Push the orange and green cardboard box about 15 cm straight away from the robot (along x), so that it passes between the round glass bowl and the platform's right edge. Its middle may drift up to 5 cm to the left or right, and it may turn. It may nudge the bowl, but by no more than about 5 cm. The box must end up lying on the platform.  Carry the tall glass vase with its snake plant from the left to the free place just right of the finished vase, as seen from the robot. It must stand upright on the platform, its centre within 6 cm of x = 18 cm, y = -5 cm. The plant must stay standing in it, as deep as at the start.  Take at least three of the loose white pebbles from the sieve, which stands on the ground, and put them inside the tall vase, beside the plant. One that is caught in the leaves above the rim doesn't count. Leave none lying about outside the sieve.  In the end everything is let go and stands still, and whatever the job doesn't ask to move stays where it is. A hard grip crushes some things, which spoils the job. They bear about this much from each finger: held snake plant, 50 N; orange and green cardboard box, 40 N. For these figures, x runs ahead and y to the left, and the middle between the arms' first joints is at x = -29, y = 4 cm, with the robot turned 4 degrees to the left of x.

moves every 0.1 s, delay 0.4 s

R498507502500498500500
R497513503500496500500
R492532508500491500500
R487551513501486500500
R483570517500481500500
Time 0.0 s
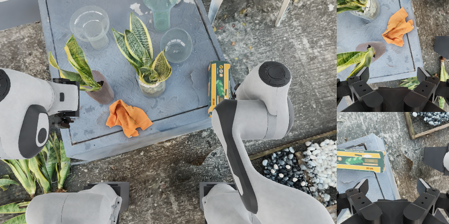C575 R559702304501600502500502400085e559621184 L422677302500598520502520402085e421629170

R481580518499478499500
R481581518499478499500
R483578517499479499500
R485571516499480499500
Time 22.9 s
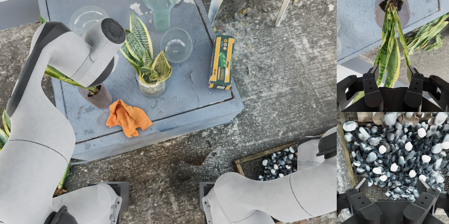C575 R657811249490599497528500404085e618647253 L412687342436576511477494403050e432613220

L499495493498497497500
L502497494
L502498495
L502498495
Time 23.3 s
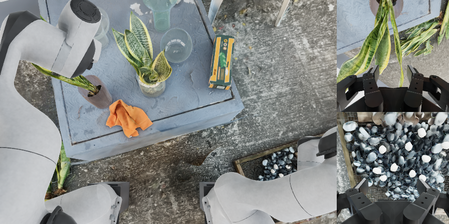C575 R657811249490599497528500404085e618647253 L403677339441581501490495401050e431613219

L502498495
L501498496
L501498498
hold
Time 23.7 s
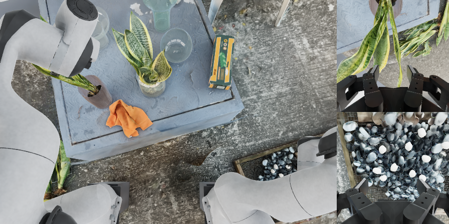C575 R657811249490599497528500404085e618647253 L403677338442582500492494401050e431613219

hold
hold
hold
hold
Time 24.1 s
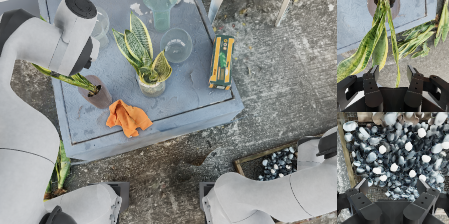C575 R657811249490599497528500404085e618647253 L403676337443582499492493401050e431613219

L496505496
L493509493502499500500
L488516491
L485522489503498500500
L484525491503499501500
L485524493503499501500
L489518495503500501500
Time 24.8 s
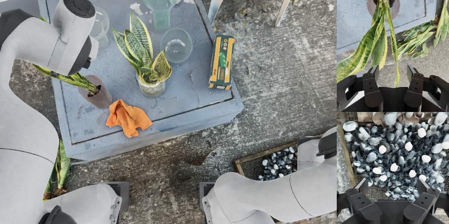C575 R657811249490599497528500404085e618647253 L402676337444583498493493400050e431613219

L491515496504500502500
L492513497504500502500
L492512497504500502500
L491511497503500503500
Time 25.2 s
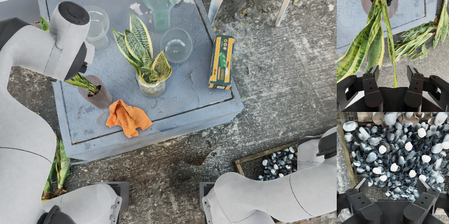C575 R657811249490599497528500404085e618647253 L398682335445583497494492400050e431613218

L491511498503500503500
L491511498503500503500
L490511499504500503500
L492508500504500503500
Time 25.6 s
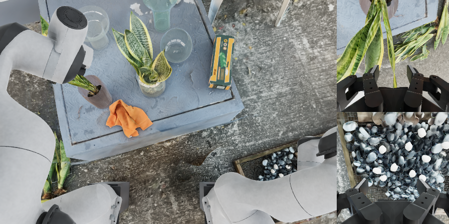C575 R657811249490599497528500404085e618647253 L397686335445584497494493400050e431613218

L493506500503500504500
L495504499503500504500
L496503500503500504500
L496503500503500504500
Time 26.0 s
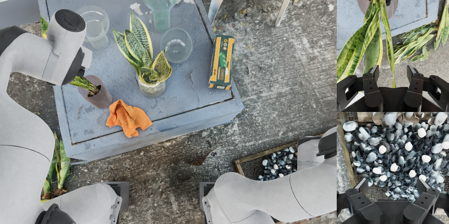C575 R657811249490599497528500404085e618647253 L395688334446584497494493400050e431613218

L496503500503500504500
L496503499503500503500
L498502499502500503500
L499500498
L500498499
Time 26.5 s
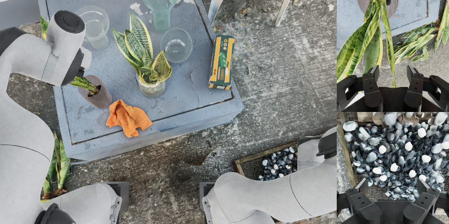C575 R657811249490599497528500404085e618647253 L394689334446584498494493400050e431613218

L501498500
hold
hold
hold
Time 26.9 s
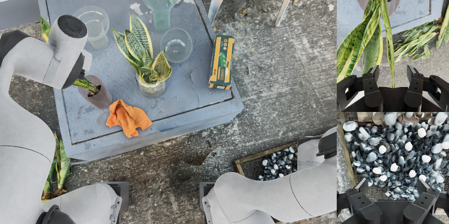C575 R657811249490599497528500404085e618647253 L393690334443582499494495400050e431613217

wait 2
L499501501500500499460
L499501501500500499460
L499501501500500499460
L500501501500500499465
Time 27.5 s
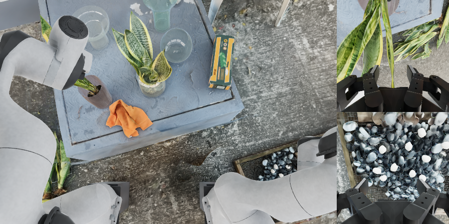C575 R657811249490599497528500404085e618647253 L394689334443582500494496400050e431613216

L500501501500500499480
L500501501500500499491
L500501500500500499494
L501501500500500499495
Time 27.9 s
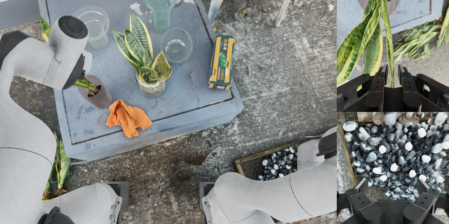C575 R657811249490599497528500404085e618647253 L394689334443582500494496400015e431613216

L501501500500500500495
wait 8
L504500497501500501495
L508500494503500503495
L513499489505501506495
L519499483507501509495
L523499479509501511495
L524500476510501512496
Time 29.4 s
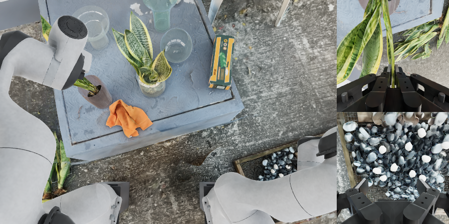C575 R657811249490599497528500404085e618647253 L393689334443582500494496400005e432613216

L522501476511501512496
L520502476511502512496
L518504478510502511496
L516504479509501511496
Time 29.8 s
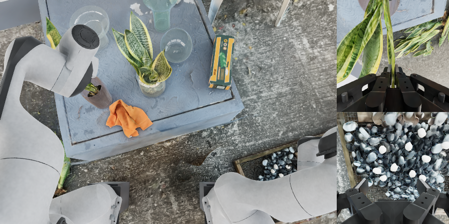C575 R657811249490599497528500404085e618647253 L398688331437578504494501400005e434614211

L514505481509501510496
L511505484508501509496
L507505488506501507496
L505505490505501506496
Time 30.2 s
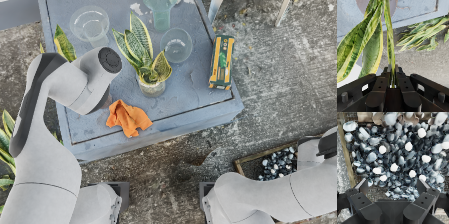C575 R657811249490599497528500404085e618647253 L404688326430571511493509401005e438616202

L503505492504500505496
L503505492504500505496
L502505493504500505496
L503505493504500505496
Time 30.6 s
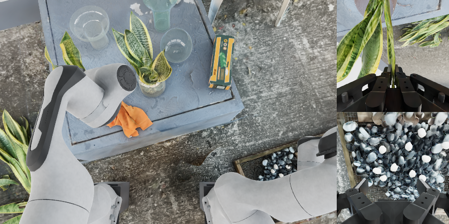C575 R657811249490599497528500404085e618647253 L409689321425563517491515402004e441618196

L504505492504500505496
L502505493504500504496
L501505494503500503496
L499505496502500503496
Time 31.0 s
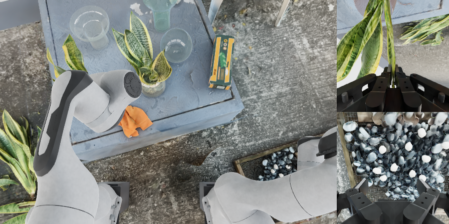C575 R657811249490599497528500404085e618647253 L411689320423560519490518402004e442620193

L499504497
L499504497
L499504497
L499504497
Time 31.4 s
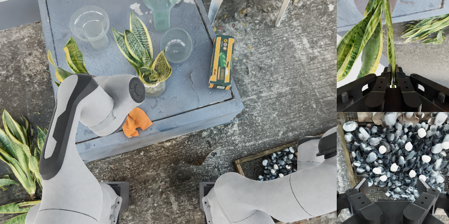C575 R657811249490599497528500404085e618647253 L412690319421558520490520403004e443620192

L499504498
L499504498
L499503498
L499503498
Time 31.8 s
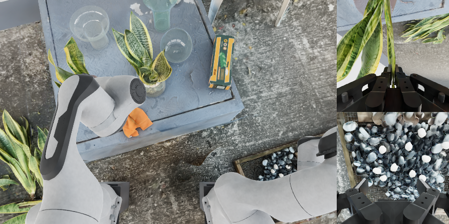C575 R657811249490599497528500404085e618647253 L412690318421557521489520403004e443620192

L499503498
L499503498
L499503498
L499503498501500501530
L499503498501500501530
L499503498501500501530
L500501499500500501518
L501496500500501501506
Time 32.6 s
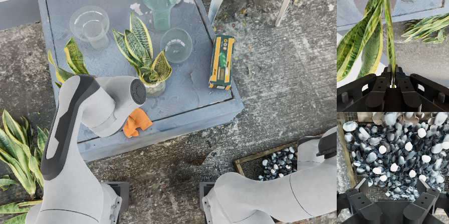C575 R657811249490599497528500404085e618647253 L412690318420557521489520403004e443620192

L501494502
L501494502
L500494501
L500495501
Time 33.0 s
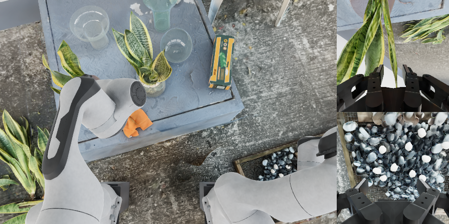C575 R657811249490599497528500404085e618647253 L412692317420557520489520403034e443620192

L500495501
L500496501
L499497501
L504495499
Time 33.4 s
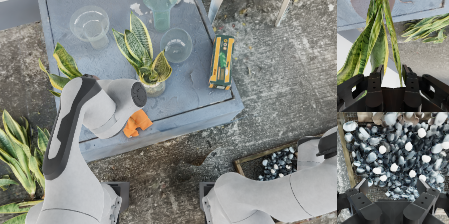C575 R657811249490599497528500404085e618647253 L412692318420556521489520403034e443620191

L510492497
L519486493
L527482490
L536489493
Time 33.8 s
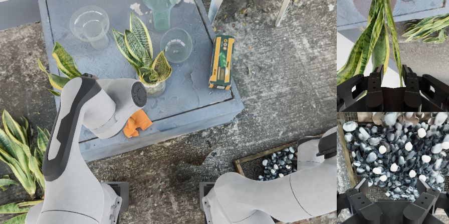C575 R657811249490599497528500404085e617647253 L412691318420556522488521403034e443621191

L542498496497500498500
L543521509494502497500
L542541521492503497500
L534556533491502496500
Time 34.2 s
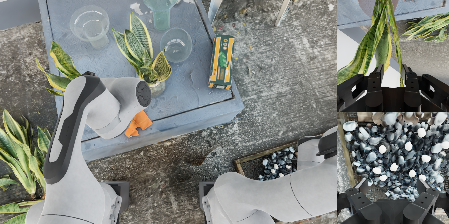C575 R657811249490599497528500404085e617647253 L417686318420555523488522403034e442621190

L527565544490501494500
L515564552491501494500
L506561555491501493500
L500557553491501493500
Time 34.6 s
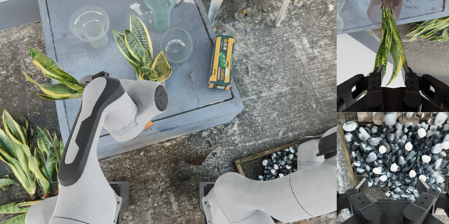C575 R657811249490599497528500404085e617647253 L428687319420554527482521404034e443620193

L498553549492501493500
L497548543492502493500
L497544537492503493500
L495539531492504493500
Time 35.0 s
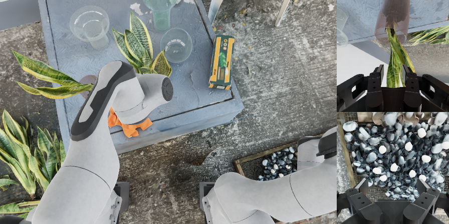C575 R657811249490599497528500404085e617647253 L431700329421555526479515404034e442615210

L493535527493504494500
L490530523493504494500
L489527520492504495500
L490524516492504495500
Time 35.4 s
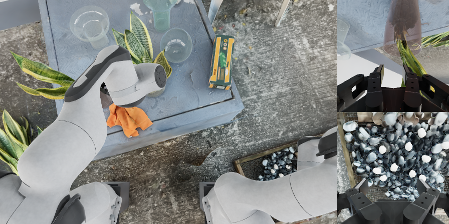C575 R657811249490599497528500404085e617647253 L428711341423559525476509403034e434614230

L491521514493504496500
L495519511494503496500
L497516509495503496500
L500515507495502496500
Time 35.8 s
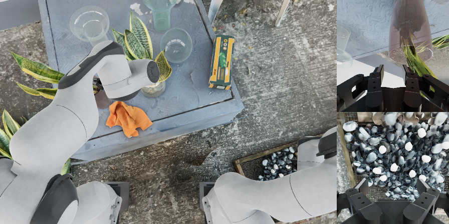C575 R657811249490599497528500404085e617647253 L424718347426563525472505404034e429614239

L501513506496502496500
L501513506496501497500
L501513505497501497500
L501512505497501497500
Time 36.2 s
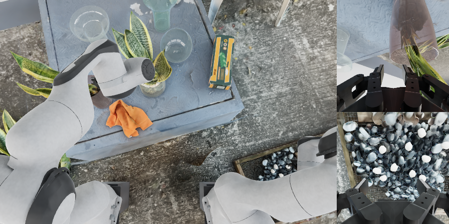C575 R657811249490599497528500404085e617647253 L421720349427564525470502405034e428615240

L501513505497501497500
L501512505497501497500
L501509504498500498500
L502505503
L502501502
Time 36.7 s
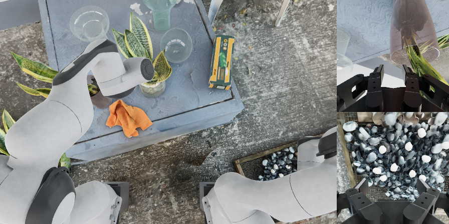C575 R657811249490599497528500404085e617647253 L421720349428565525469501405034e427615241

L502498500
L501496499
L500496498
L499497497
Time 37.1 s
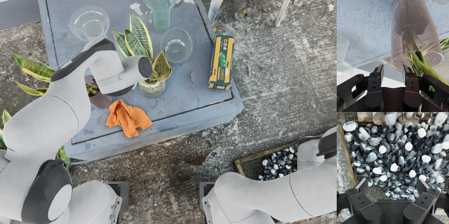C575 R657811249490599497528500404085e617647253 L421724351430567523468500405034e425616244

L498497497
L498497497
L498497498
L498498498
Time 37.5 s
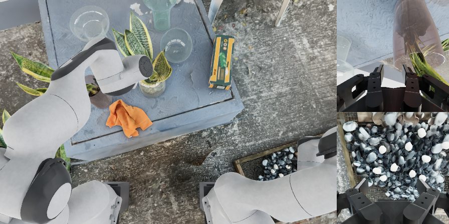C575 R657811249490599497528500404085e617647253 L422724351430568524468500405034e425616245

L499498499
L499498499
L499498499
L500498499
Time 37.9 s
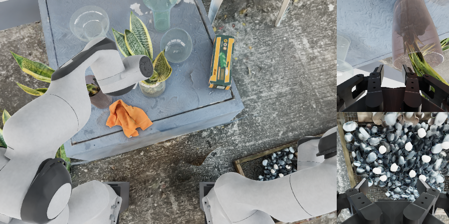C575 R657811249490599497528500404085e617647253 L422723351430567523468500405034e425616245

L499498499500500499488
L499498499500500498488
L499499499499500497489
L499501499498500495500
L499503498497500494500
L499505497497500492500
L499505497497500492500
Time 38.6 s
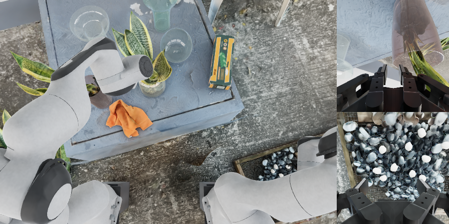C575 R657811249490599497528500404085e617647253 L421723351429567523469500405022e425616244

L499505497497500492500
L499505496496500492500
L499505495496500492500
L499505496496501492500
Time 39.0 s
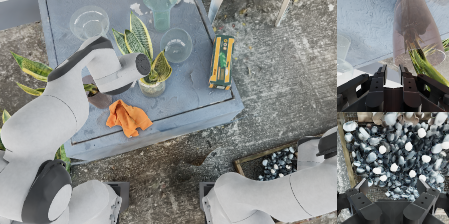C575 R657811249490599497528500404085e617647253 L421723352432569523469501405022e425615243

L499504496497501493500
L499505496497500493500
L499505495497500493500
L499507495497500492500
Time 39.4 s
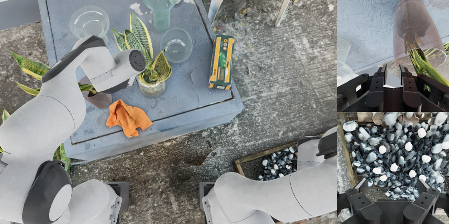C575 R657811249490599497528500404085e617647253 L420723352436574521469500405022e425615242

L498509495497500493500
L496513496498500494500
L495517496498500496500
L495520497498501496500
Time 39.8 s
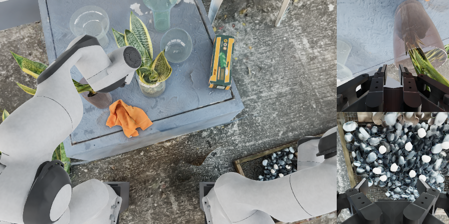C575 R657811249490599497528500404085e617647253 L420723352440577520469500405022e425615242

L496522498498501497500
L497519500499501497500
L498520502499501497500
L499521503499501497500
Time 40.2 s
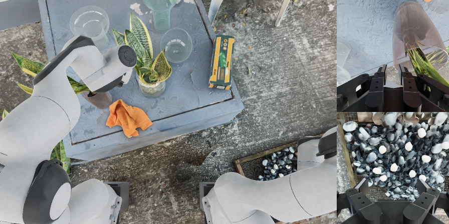C575 R657811249490599497528500404085e617647253 L418725352442579519469500405022e425615242

L499522504499500497500
L500522504499500496500
L500523504500500496500
L500524505500499496500
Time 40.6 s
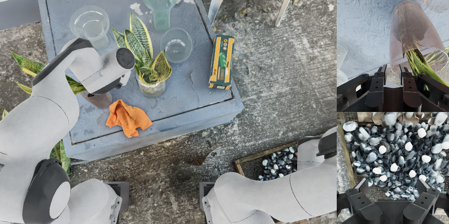C575 R657811249490599497528500404085e617647253 L416727351442579519469500405022e424615242

L500522504500499496500
L502520503500499496500
L503517503500499496500
L503515503500500497500
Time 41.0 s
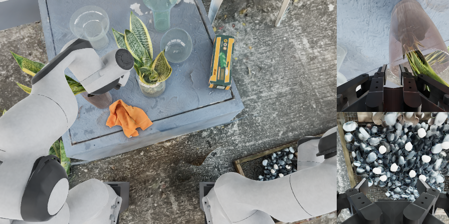C575 R657811249490599497528500404085e617647253 L415729352442579519468499405022e423615243

L503515503500500497500
L503515503500500497500
L503514502500499497500
L503511502
